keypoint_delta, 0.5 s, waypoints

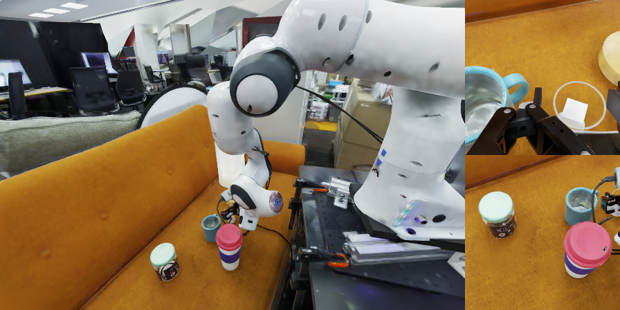R -45 648 649, -50 64 59, 74 -3 67, 70. Camera 732, -2 48 88, 100 4 0

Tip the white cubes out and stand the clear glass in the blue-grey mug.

R501501501504498508500498499
